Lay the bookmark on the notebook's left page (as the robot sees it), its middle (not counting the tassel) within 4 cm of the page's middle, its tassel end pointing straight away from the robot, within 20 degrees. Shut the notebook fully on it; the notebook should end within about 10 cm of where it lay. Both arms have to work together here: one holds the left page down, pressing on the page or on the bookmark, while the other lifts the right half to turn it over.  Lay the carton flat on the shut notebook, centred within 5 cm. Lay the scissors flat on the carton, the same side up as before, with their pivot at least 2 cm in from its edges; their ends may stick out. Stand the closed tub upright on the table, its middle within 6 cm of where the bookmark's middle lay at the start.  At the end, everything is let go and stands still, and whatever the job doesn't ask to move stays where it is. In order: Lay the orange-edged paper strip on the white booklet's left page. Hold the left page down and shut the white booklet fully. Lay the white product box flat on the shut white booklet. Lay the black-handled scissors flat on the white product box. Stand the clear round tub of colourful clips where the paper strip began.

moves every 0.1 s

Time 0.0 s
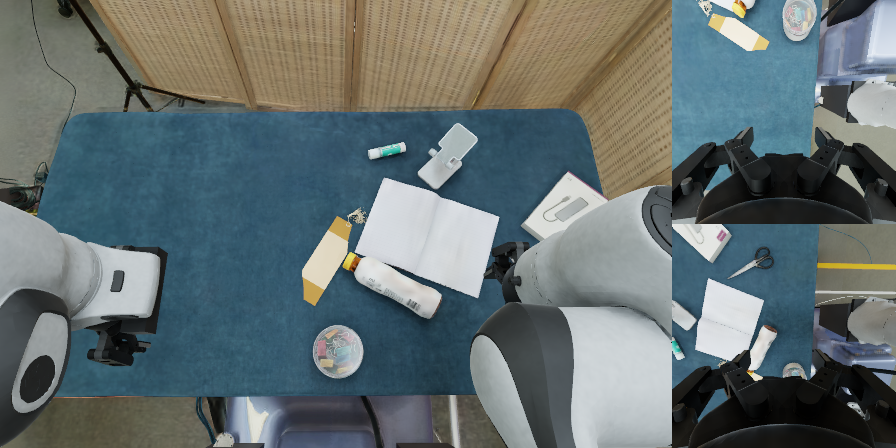C568 R558642277499600500500500400085e560556159 L433641275501600500502500400085e435557156

R491509504500496500500
R482518508500491500500
R475526512500489500500
R476525513500489500500
R477523512500489500500
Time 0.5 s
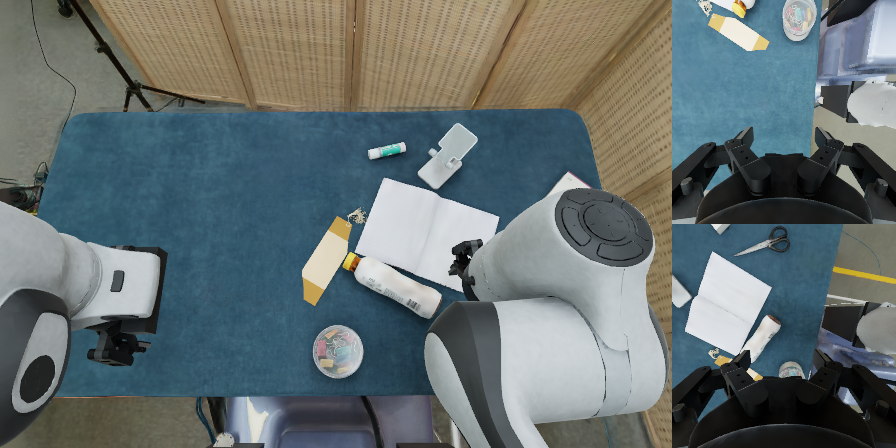C568 R548652281499600500517500401085e561553167 L433641275501600500502500400085e435557156

R476523511500489500500
R476525511500489500500
R476525512500489501500
R485515508500494501500
R485514508500494500500
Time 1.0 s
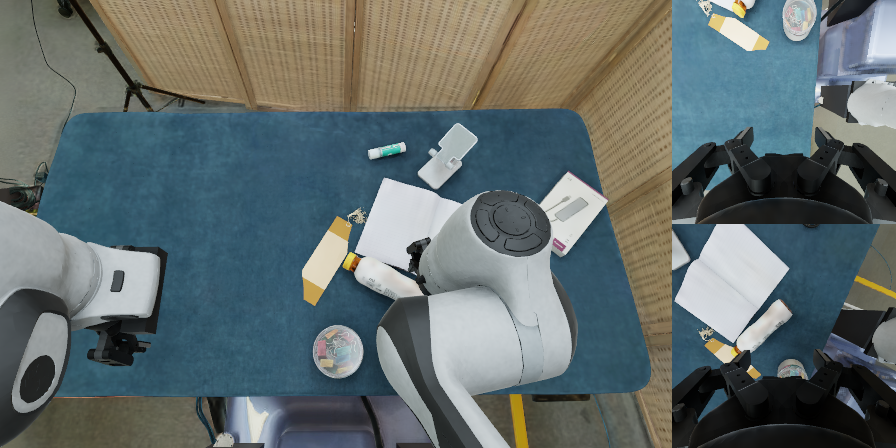C568 R537663286499600500534500406085e561550181 L433641275501600500502500400085e435557156

R481517509500490500500
R474526512500489500500
R485517509500494500500
R487513508500493500500
R482516509500490500500
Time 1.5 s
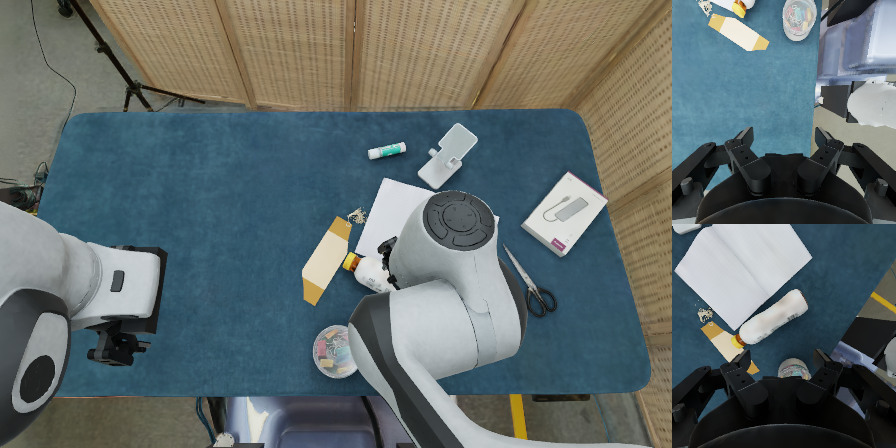C568 R529670290499600500547500412085e559549190 L433641275501600500502500400085e435557156

R474526512500489500500
R484518509500494500500
R487513508500493500500
R483516509500490499500
R474526512500489499500
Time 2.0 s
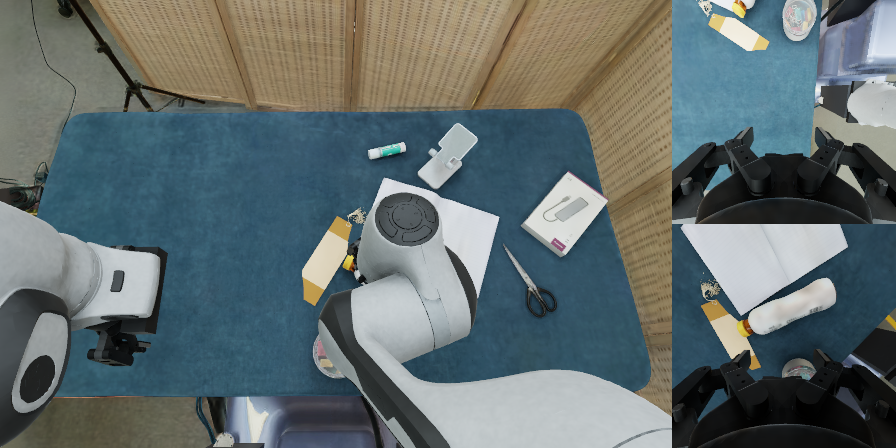C568 R517682294500600499563500423085e554550205 L433641275501600500502500400085e435557156

R484519509500493500500
R487513509500494500500
R483515509500490500500
R474526512500488500500
R484519509500494500500
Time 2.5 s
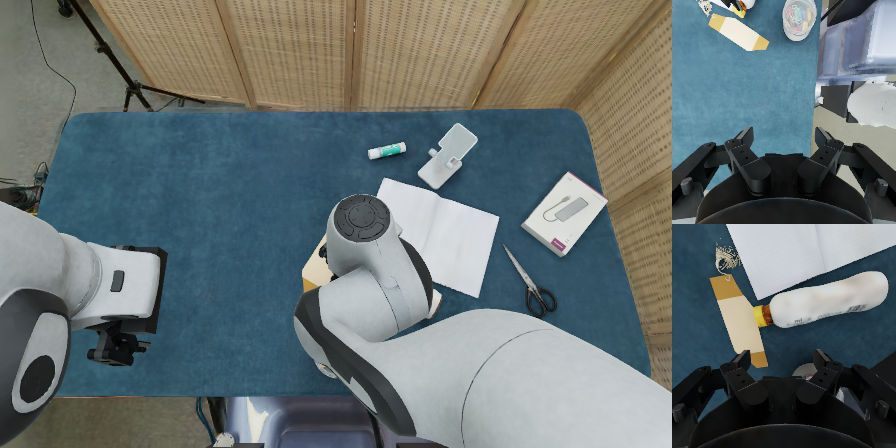C568 R507693299500600499575500434085e548554220 L433641275501600500502500400085e435557156

R488514509500494500500
R482515509501491499500
R474527511500489500500
R484520509500494500500
R489514509500497500500
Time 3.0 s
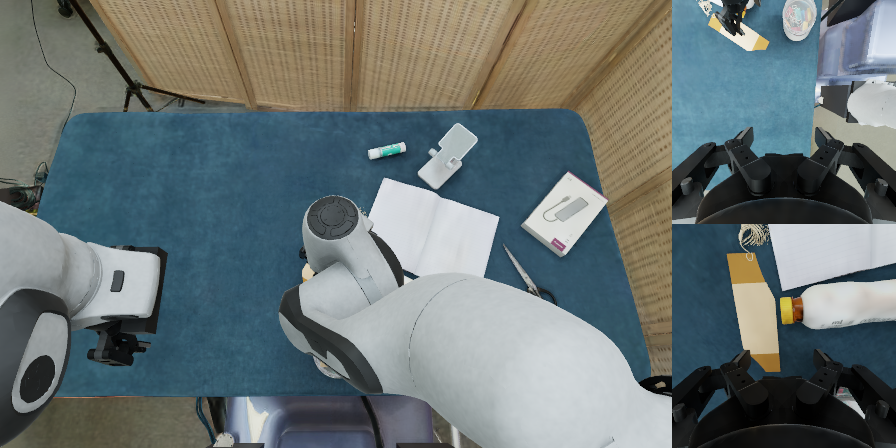C568 R499702303500600499583500444085e543560232 L433641275501600500502500400085e435557156

R488512508500496499500
R483519506500496499500
R486518507500497500500
R493510506
R494507504
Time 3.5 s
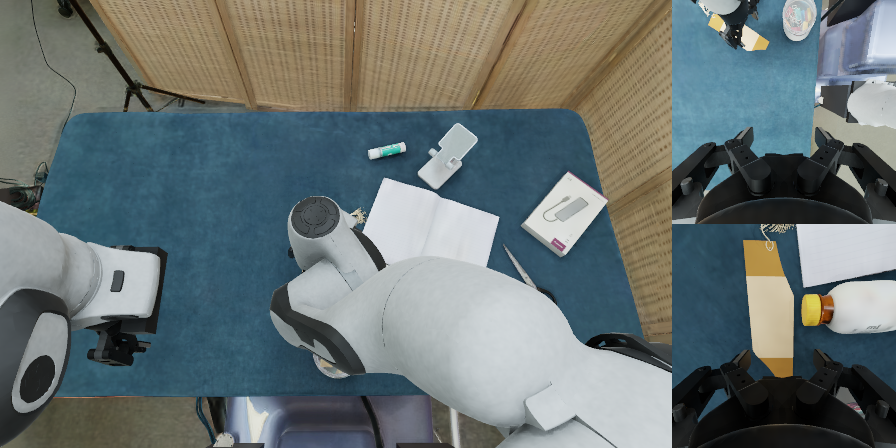C568 R493708306500600500586500449085e540564237 L433641275501600500502500400085e435557156

R494508503
R494508503500499500500
R496506504
R496506504
R495506503
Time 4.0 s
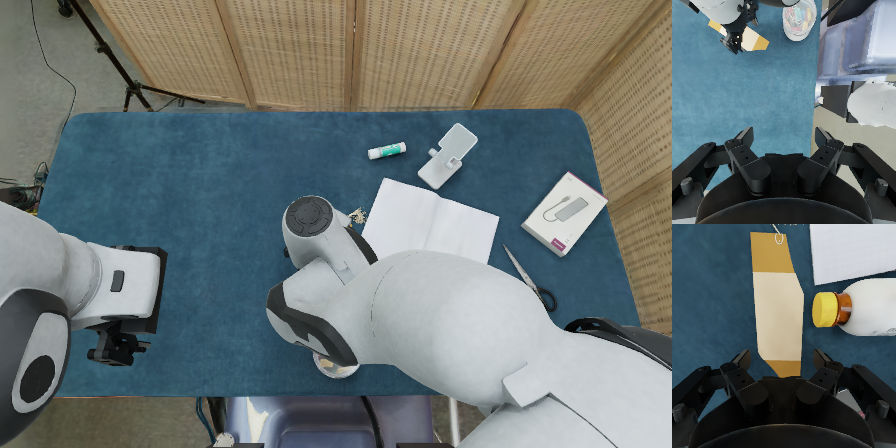C568 R490711307500600499586500449085e538567240 L433641275501600500502500400085e435557156

R495507502
R497504502
R500502501
hold
hold
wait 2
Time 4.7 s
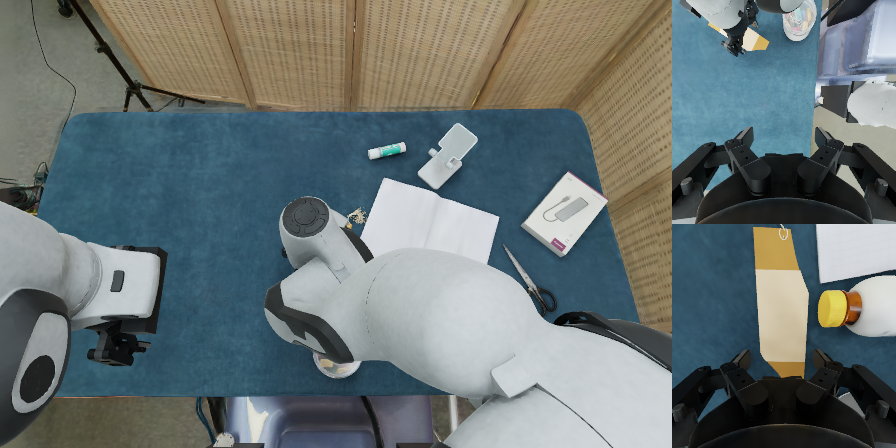C568 R489713307500600499586500449085e537568242 L433641275501600500502500400085e435557156

R501503500
R502506501500499499500
R501507501
R500507501
R501506501
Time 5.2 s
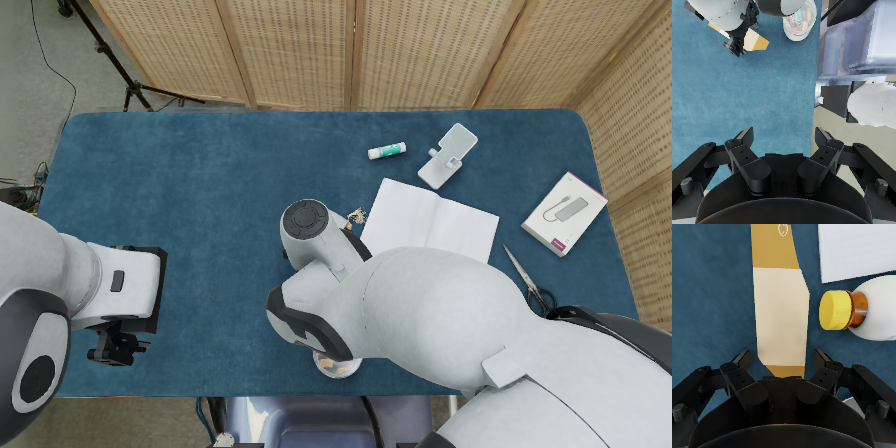C568 R490715307501600499587499450085e536569243 L433641275501600500502500400085e435557156

R501504500
R500504500
R499504500
R500506500
R500507501
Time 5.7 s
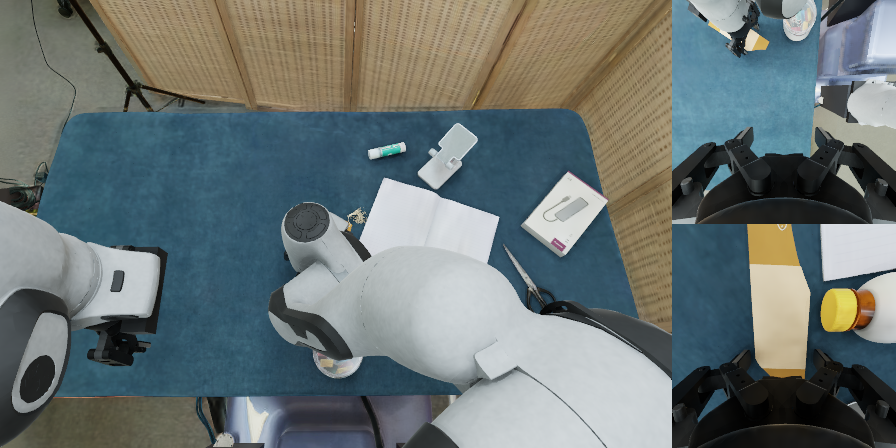C568 R490717307500600499587499450085e536570244 L433641275501600500502500400085e435557156

R500506501
R500500500
hold
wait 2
R500500500500500500486
R500499500500500500486
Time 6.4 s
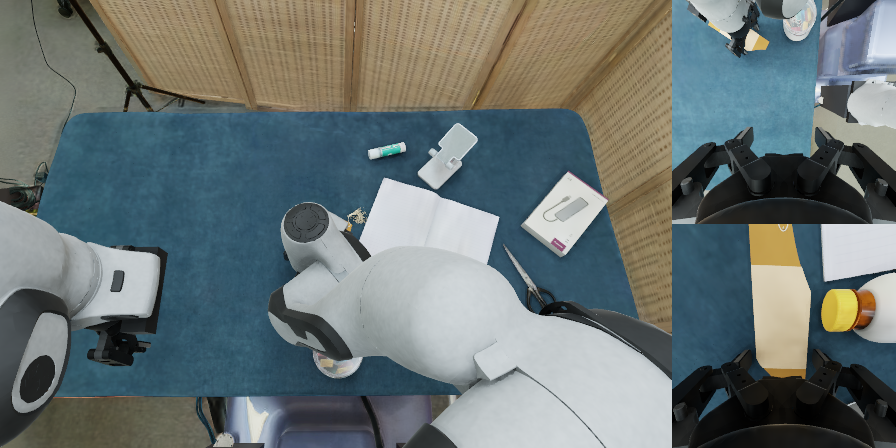C568 R490717307500600500587500450079e536570244 L433641275501600500502500400085e435557156

R501498499500500500460
R501498498499500500460
R502499498499500500460
R500500500500500500500
hold
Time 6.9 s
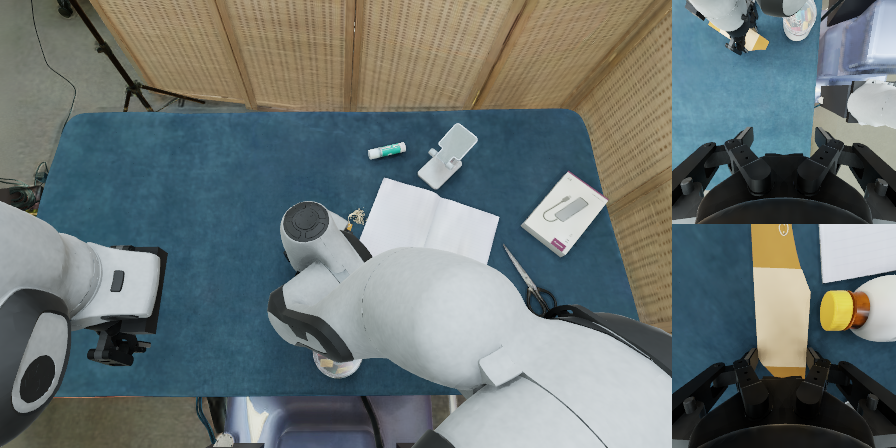C568 R490716307500600500587500450065e536569243 L433641275501600500502500400085e435557156

hold
R500500500500500500514
R501488501500500500460
R501475503500500500460
R502463504500500500460
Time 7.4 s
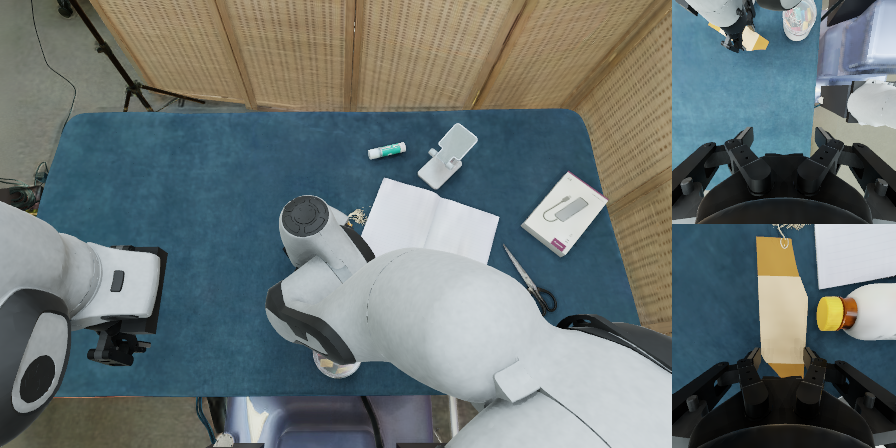C568 R490709309501600501587500450054e538567240 L433641275501600500502500400085e435557156

R503462502499500500460
R503468501499500500460
R500500500500500500460
R500500500500500500467
R500503500500500500476
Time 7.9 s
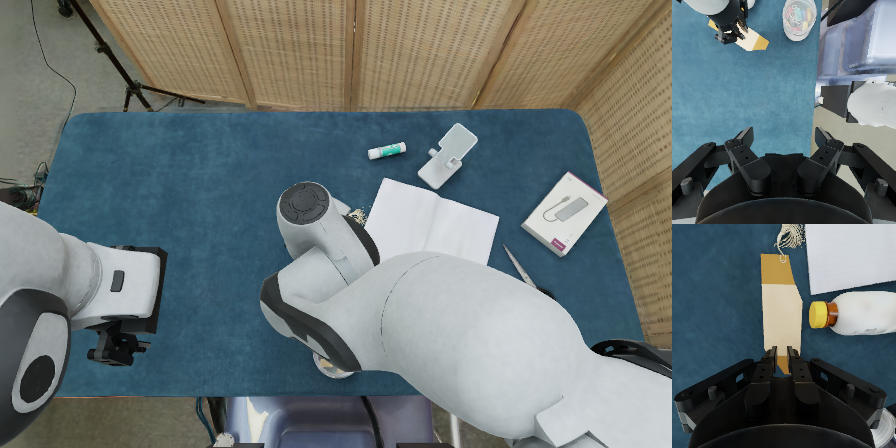C568 R490703309501600500587499450015e540564236 L433641275501600500502500400085e435557156

R501490502500500500485
R501495499500500500493
R500502498
hold
hold
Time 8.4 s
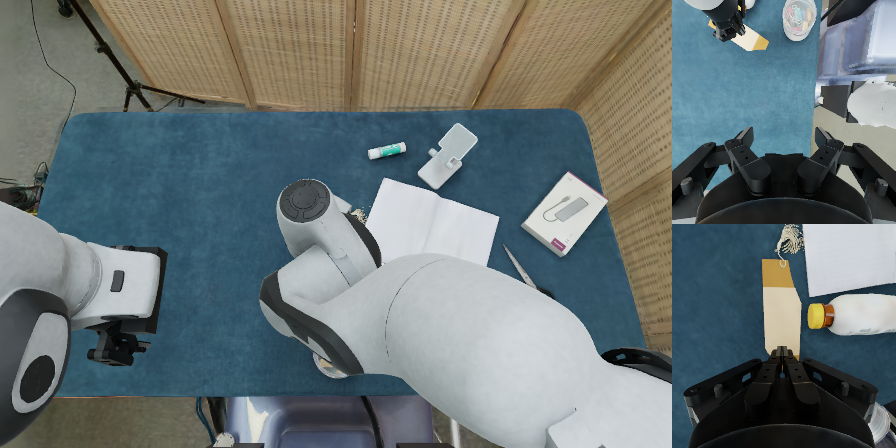C568 R491700310501600501586500450002e541563235 L433641275501600500502500400085e435557156

hold
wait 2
R500502499499500500540
R500506499499500500540
R500507500500499500540
R500508501500499500540
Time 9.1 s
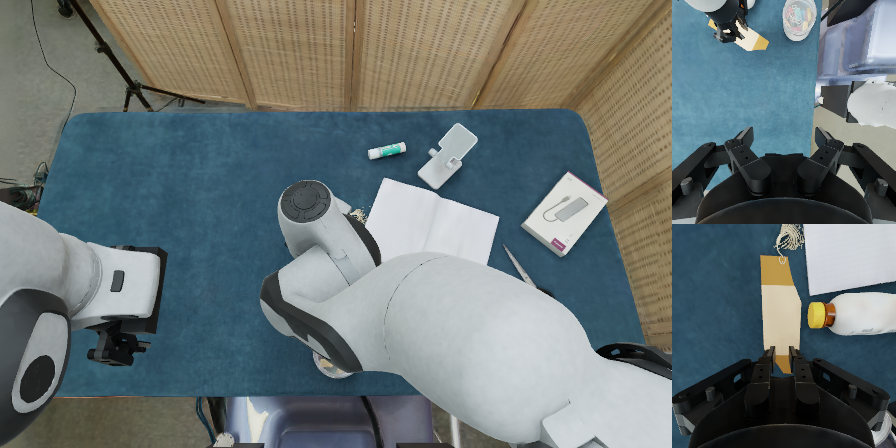C568 R491702309501600500587499450024e540563236 L433641275501600500502500400085e435557156

R500507501500500500540
R500506501500500500540
R500507501500500500540
R501508500500500500535
R500507501501500500527
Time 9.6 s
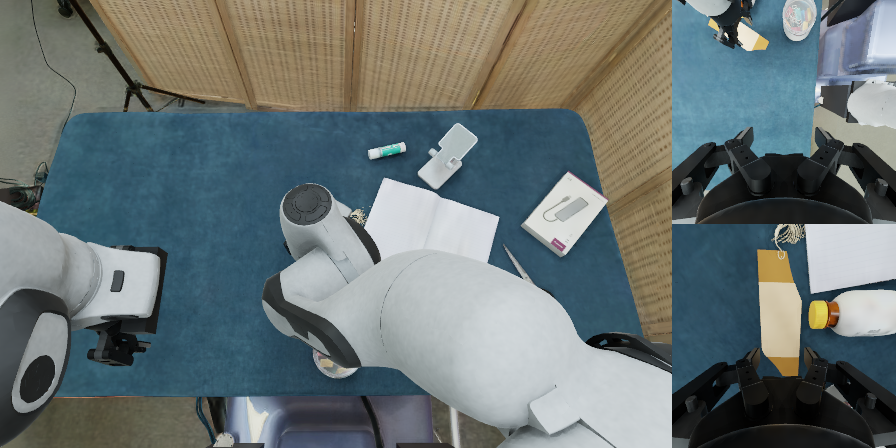C568 R491705308501600499587499450061e540564237 L433641275501600500502500400085e435557156

R500507501501499500519
R500507500500499500511
R500507500
R500507501
R500507501
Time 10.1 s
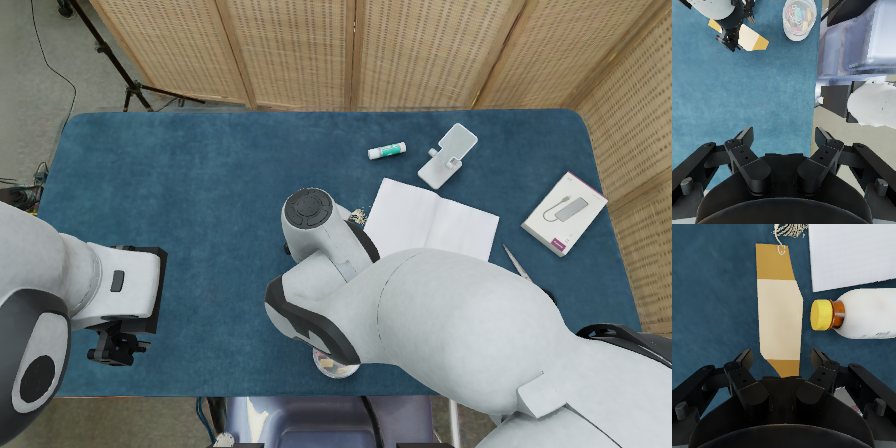C568 R491708308500600499587499451080e539566239 L433641275501600500502500400085e435557156

R500507501
R500508501
R500508502
R500507502
R500507502
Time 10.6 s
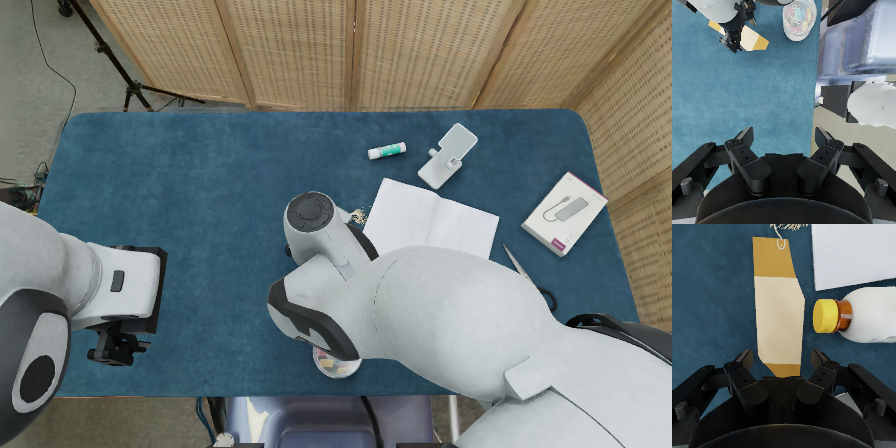C568 R491711308500600499587499451080e538568241 L433641275501600500502500400085e435557156

R500507501
R500507501
R499507501
R499506502
R499506502
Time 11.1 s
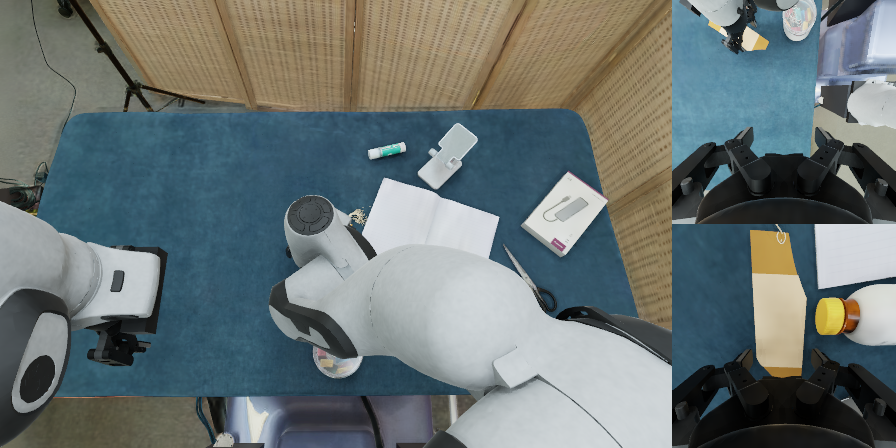C568 R491714308500600499587499451080e538569243 L433641275501600500502500400085e435557156

R500506501
R500505501
R500505501
R500505501
R500506501
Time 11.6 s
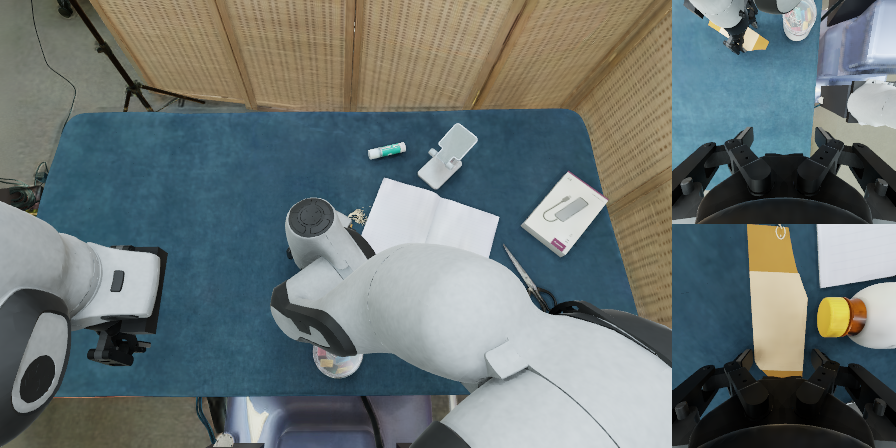C568 R491716308500600499587499451080e537570244 L433641275501600500502500400085e435557156

R499506502
R499505502
R500500500
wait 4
R499501501500500500460
R498501502500500500460
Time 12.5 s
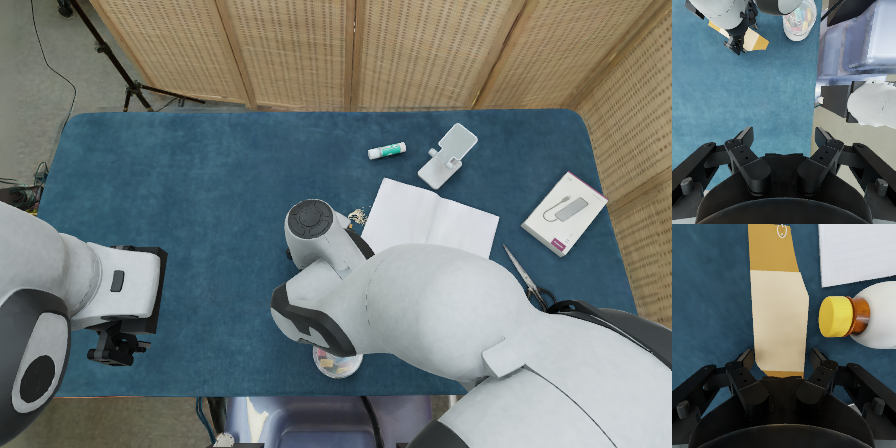C568 R491717308500600499587500451077e537570244 L433641275501600500502500400085e435557156

R499501501500500500460
R500504500499500500460
R501505499499500500460
R501504499499500500460
R501504499499500500460
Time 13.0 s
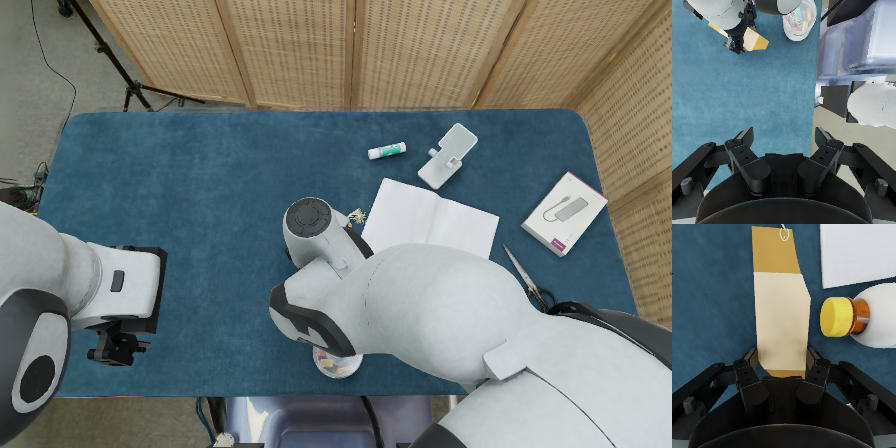C568 R490716309500600500587500451065e537570243 L433641275501600500502500400085e435557156

R501505499
R501505499
R501504499
R501504499
R501505499
R501505499
R501504499
R501501499
R500498500
R500494500
R499491500
R498482500
R498477500
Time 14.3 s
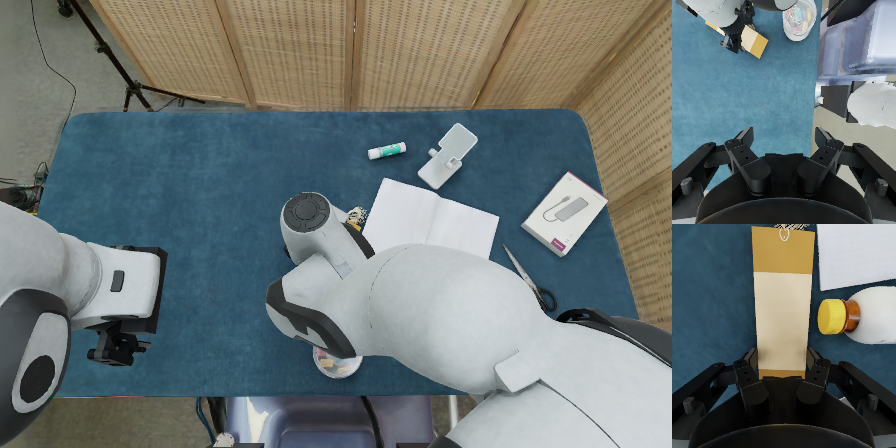C568 R490711309500600499587499451065e538568241 L433641275501600500502500400085e435557156

R500468501
R502465502
R505464504
R506466505
R504481503
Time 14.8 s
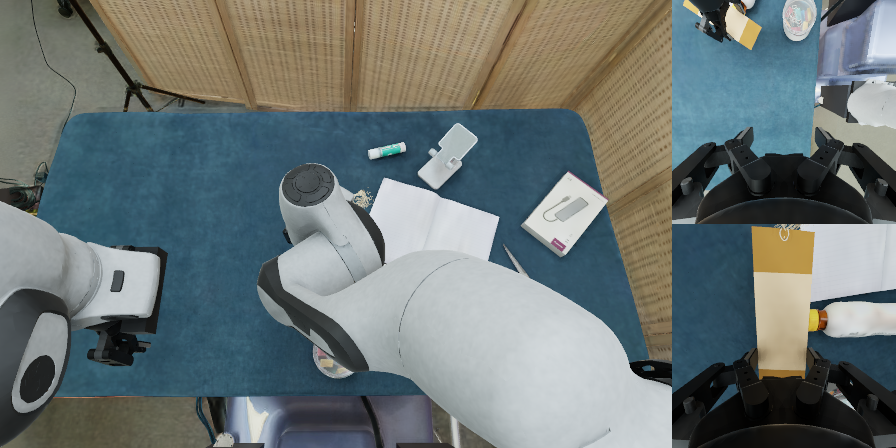C568 R492694311501600499587499451065e542561233 L433641275501600500502500400085e435557156

R500495500
R498504498
R498501500
hold
hold
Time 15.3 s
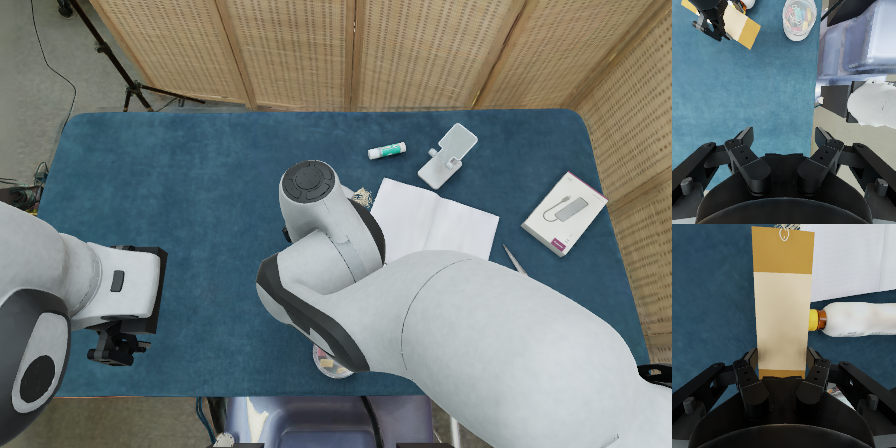C568 R492693311500600499587499451065e543561232 L433641275501600500502500400085e435557156

hold
hold
hold
R510501504500497500490 L500500500500500500460
R519501509500494500490 L500500500500500500460
R529501514500493500490 L508505507500501498460
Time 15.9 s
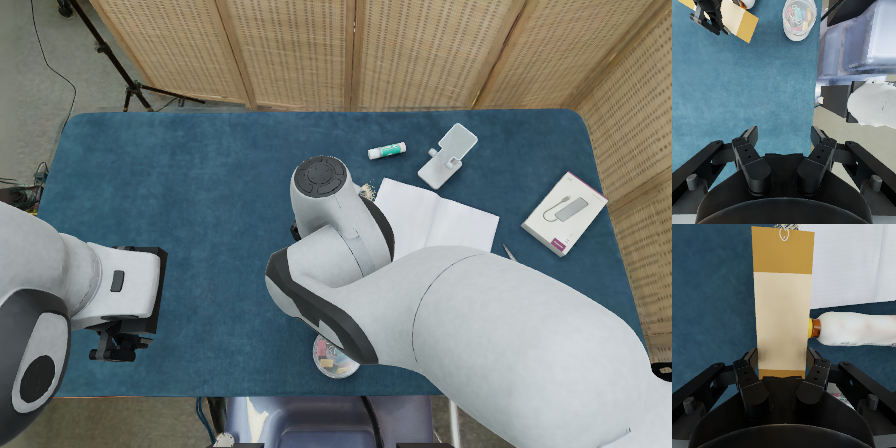C568 R495694313500600498589499455065e544561233 L433641275501600500502500400073e435557156

R531500516501491500490 L516511514499503496460
R523500512501493500490 L517512515499503496460
R523500511500493500490 L518512517499502496460
R525500512500491500490 L521512518499503494460
R532501516500491500490 L525517521498504494461
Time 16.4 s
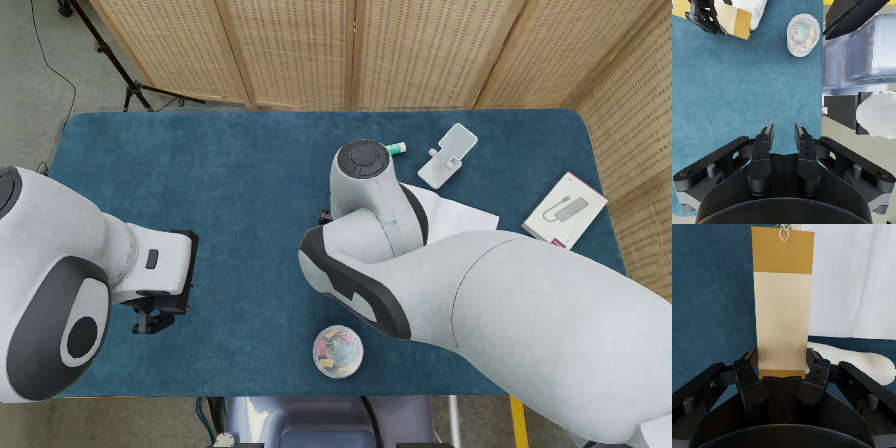C568 R511693321500600499596499471065e549561235 L443648283510600498496499400026e433553168

R522501511500495500490 L516513517499502496470
R518502509500494500490 L516509516500502496479
R520500511501492500490 L520510516499503494488
R532500517501492500490 L526518522498504494500
R523501512500494500490 L517515518499503496500
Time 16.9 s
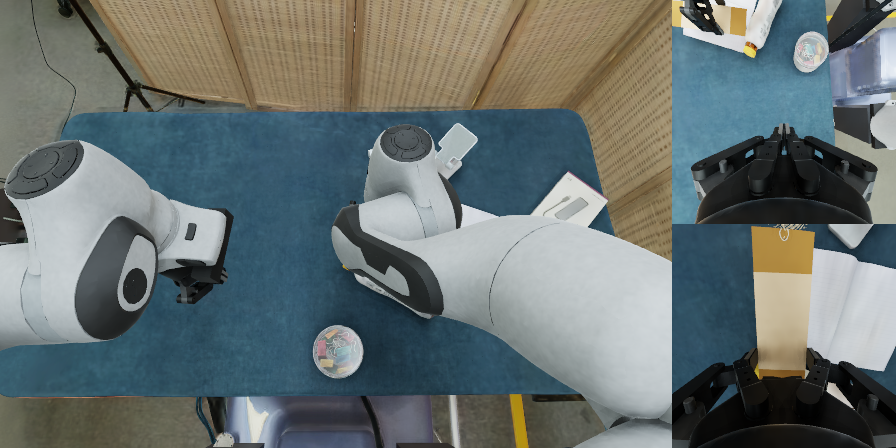C568 R524693327500600500598500482065e553561236 L453655292517598496491497400001e433549183

R517504510500494500490 L517510516500502496500
R518505510500492500490 L520509516499503494500
R528507514500492500490 L526517522498504494499
R521506511500495500490 L517515518499503496499
R507512505 L516511516500502496499
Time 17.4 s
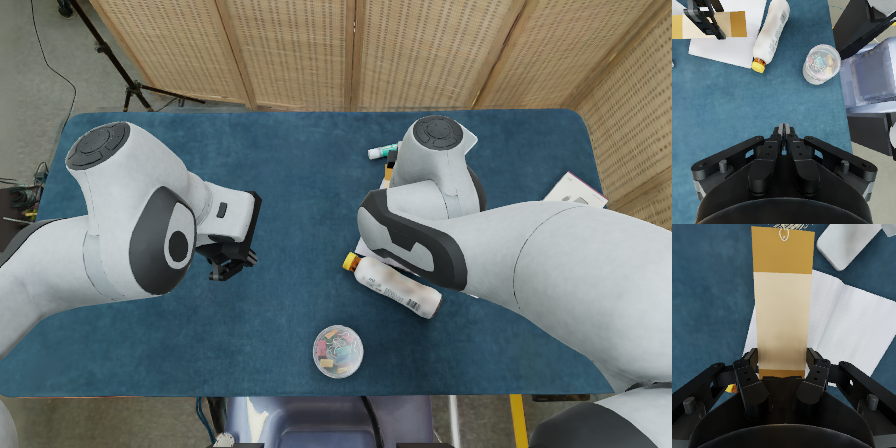C568 R535696332499600499600500494065e556564241 L463662301525596493485497401001e435549199

R501518501501498499490 L520510516499503494499
R506525502 L526517522498504494499
R507518503 L518515518499503496499
R502513502 L516510516500502496499
R499511500 L520510516499503494499
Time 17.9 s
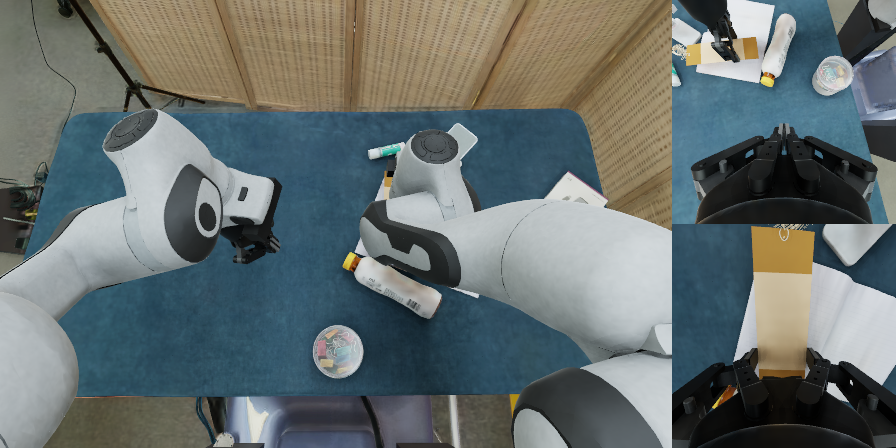C568 R536705332500600500600500496065e557567245 L473667310534594491479498402001e438551212

R500517499 L526517522498504493499
R501514500 L519515517498503496499
R501508501 L517510516499502496499
R500505500 L520509517500503495499
R500508499 L526517522499504494499
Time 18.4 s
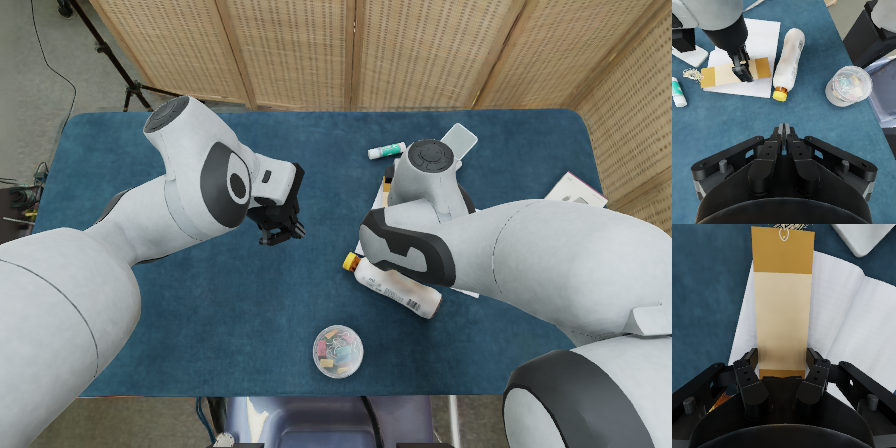C568 R536711331500600499600500496065e556570248 L484675319541590487473498404001e442556226

R500507500 L518515516499502496499
R500506500 L517511515499502495499
R501505499 L520510517499503494499
R501507498 L526517522498504494499
R501506499 L518515517499503496499
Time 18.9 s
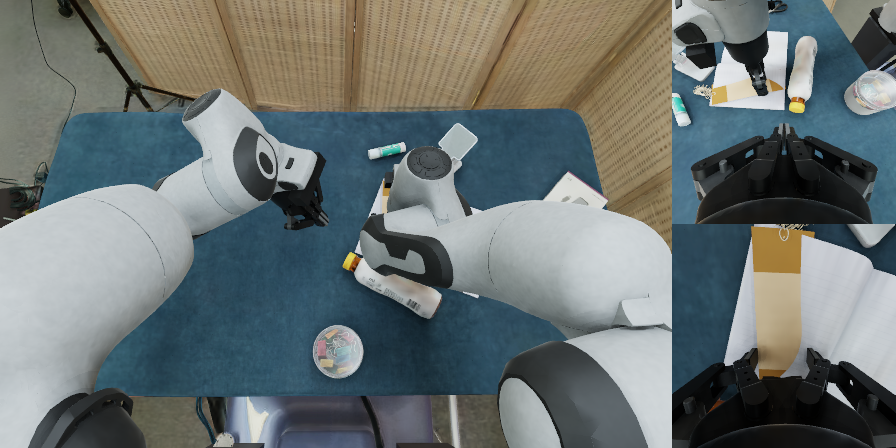C568 R536714331500600500600500496065e556571249 L494683328548586482468499405001e446565240

R500502501500499500520 L517509516499502496499
R500500501500499500520 L519508518499503495499
R500500501500500500520 L527515523498504495499
R500501500500500500515 L518513515499502497499
R500501500500500500506 L514505513
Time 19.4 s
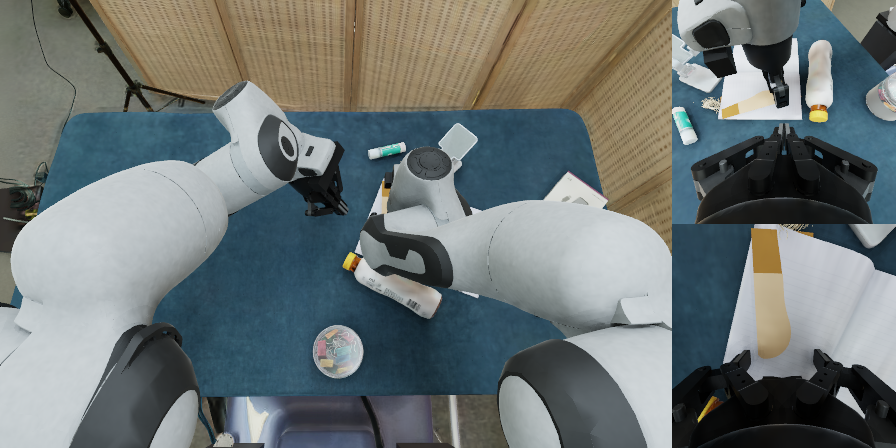C568 R536714331500600499600500496085e556571249 L504688337553583479464500407001e448574251

L514500513
L515503512499500499499
R500493501 L507506505
R500487501 L498502501
R500485499 L498498500
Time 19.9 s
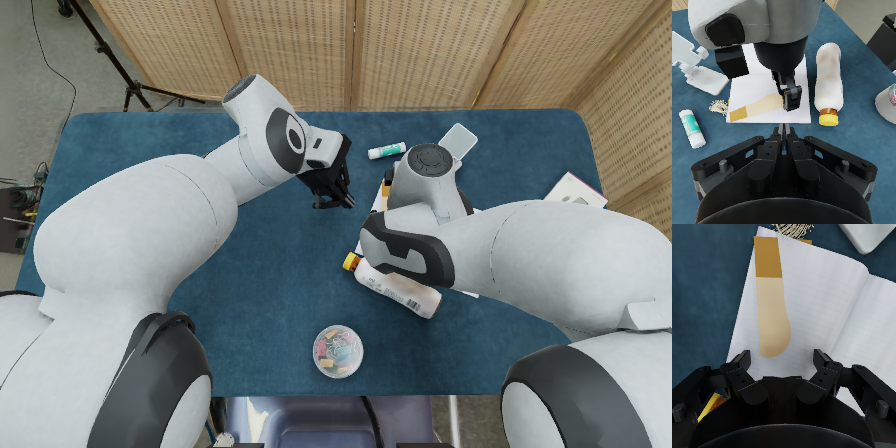C568 R536711331500600500600500496085e556570248 L507689340553582479464500407001e449577253

R500490498
R500495498
R501494499
R500491499
R500491498
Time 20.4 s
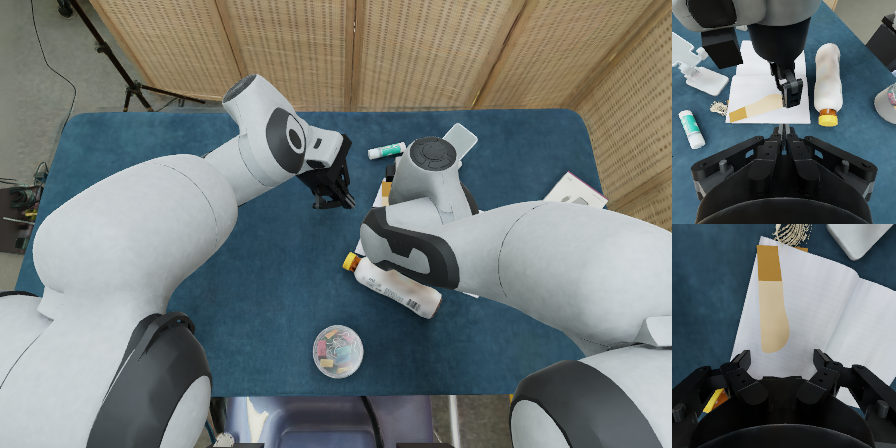C568 R536707331500600500600500496085e557568246 L507689340553582479464500407001e449577253

R500492498
R500495498
R500497499
hold
hold
hold
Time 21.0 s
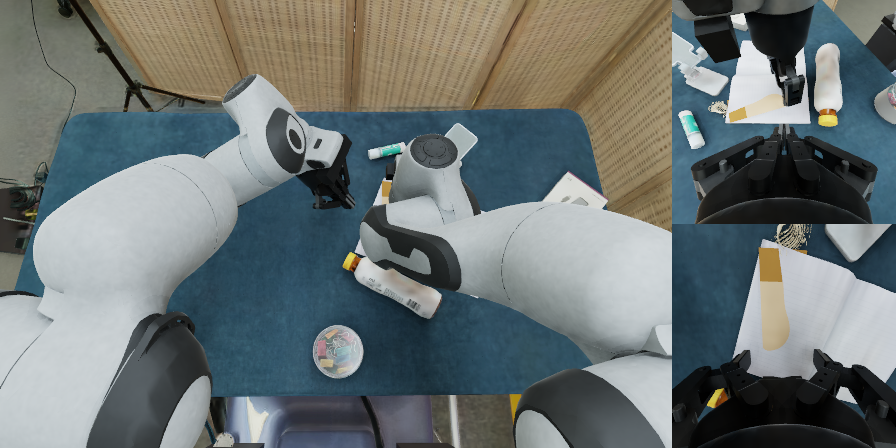C568 R536705331500600500600500496085e557567245 L508689340553582479464500407001e449577253

R513499493500503500460
R526498488500505500460
R535497484500506500460
R532497485500506500460
R530498485501506500460
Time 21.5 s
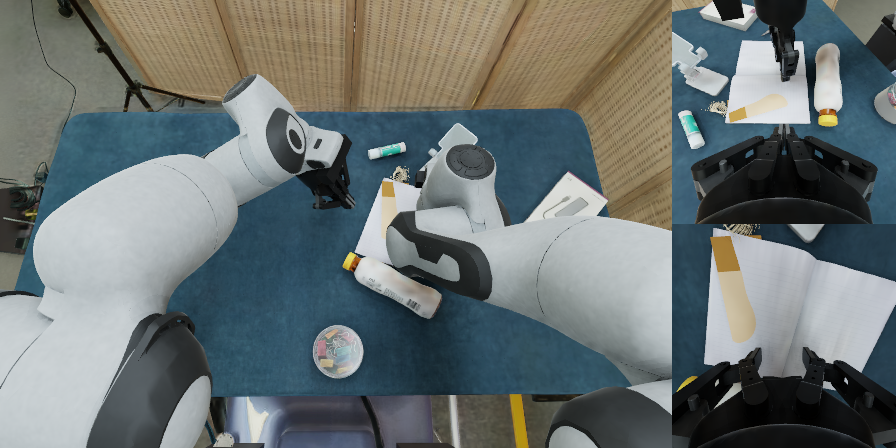C568 R550705325500600499599500486052e561563240 L508689340553582479464500407001e449577253

R519498491501504500460
R520498490500504500460
R524498489500506500461
R534498484500507500470
R523498489501504500478
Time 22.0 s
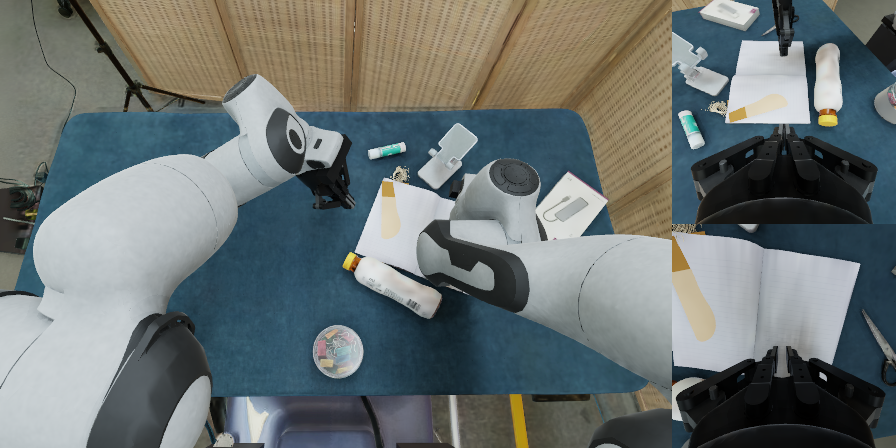C568 R564704319500600500597500476009e564561236 L508689340553582479464500407001e449577253

R518498491500503500487 L505507498
R523498489500505500500 L511513496
R535497484500507500500 L514518494
R523498489501504500500 L509511496
R517501491500503500500 L511512495
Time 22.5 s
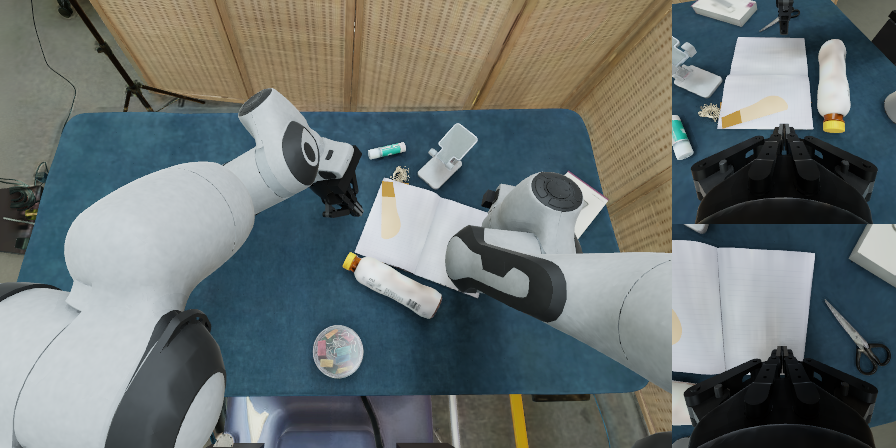C568 R576703313500600500595500468002e567559232 L512695338553582479464499407001e452580255

R518504491500503500499 L515515494
R525505489500503500499 L518520493501501500499
R520504492501503500499 L514516495
R510502495 L508507497
R508503497 L506505498
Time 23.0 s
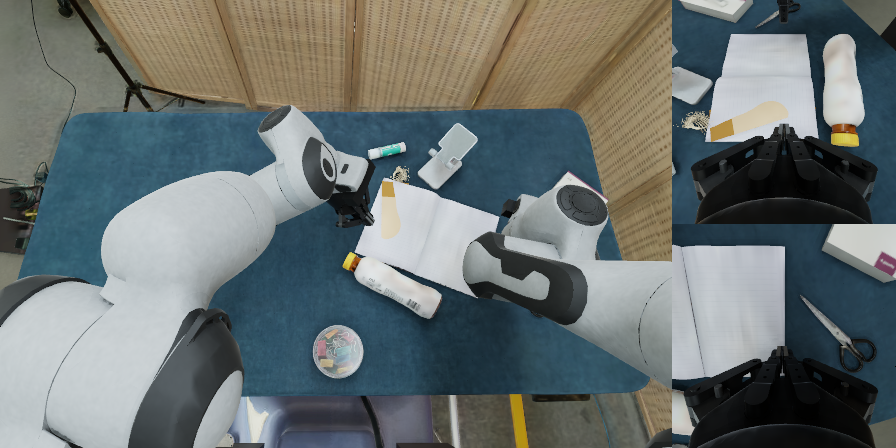C568 R585705309500600500593500464002e569559232 L519702335553582479463500407001e455583256

R508505496 L507506497
R507505497 L507506497
R506505498 L506504498
R506504498 L505504499
R506504498 L505504498
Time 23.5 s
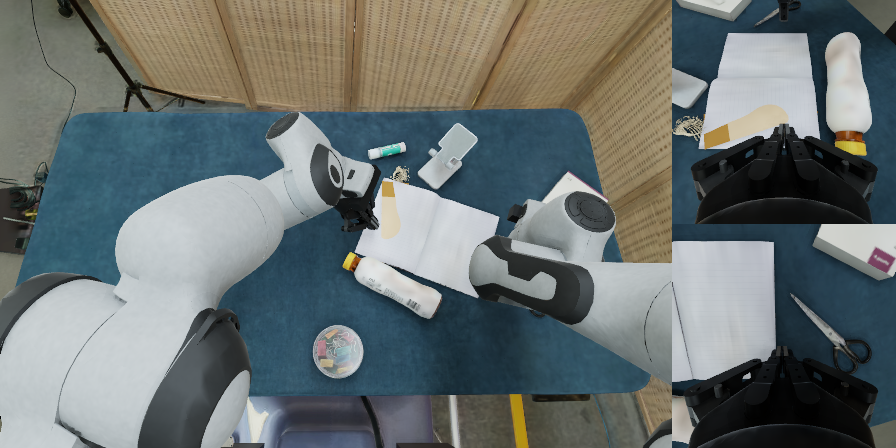C568 R589707308500600500593500464002e571559233 L522705334553582479463500407001e456584257

R506504498 L506505498
R503503499 L504502499
R501501500
hold
hold
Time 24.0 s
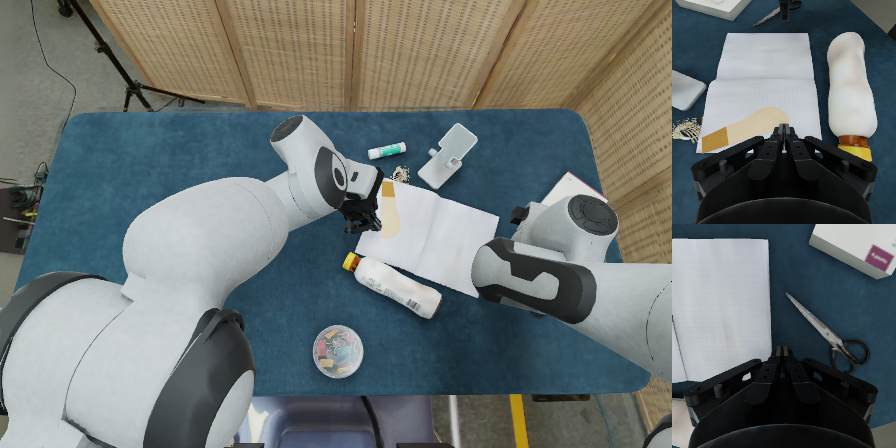C568 R590708307500600500593500464002e571560233 L524706334553582479463500407001e456585257

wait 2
R502508500 L501506497500499500499
R503515499 L501512494
R503515499 L502513495500499500499
R501509501 L502509499
R498502502 L501504502
